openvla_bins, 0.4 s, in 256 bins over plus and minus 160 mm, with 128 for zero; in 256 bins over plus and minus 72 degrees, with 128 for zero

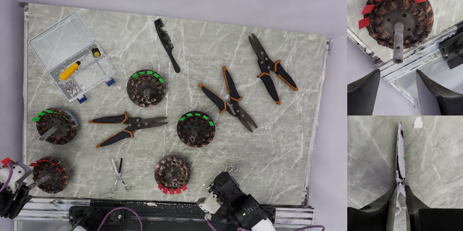R 195 244 839, -20 0 98, -65 -75 -13, 12. L -460 232 639, 16 -12 98, 85 53 -7, 52. Camera 804, 8 11 -99

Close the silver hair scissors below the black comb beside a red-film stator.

129 129 116 128 128 128 0 128 128 128 128 128 128 149
